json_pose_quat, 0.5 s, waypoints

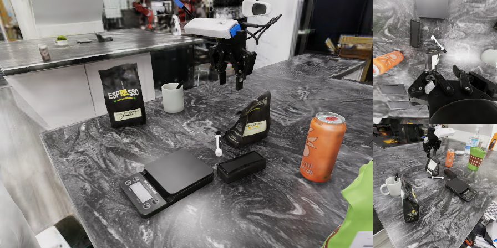R 586 -33 176, 8 0 -100, 15 99 1, 55. Camera 36 -367 388, 65 60 -47, 66 -75 -3
{"arm": {"position": [0.586, -0.033, 0.176], "rotation": [0.041, 0.075, 0.996, 0.004], "gripper": 0.055}}

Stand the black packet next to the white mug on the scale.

{"arm": {"position": [0.612, -0.099, 0.186], "rotation": [0.002, 0.071, 0.993, 0.089], "gripper": 0.072}}
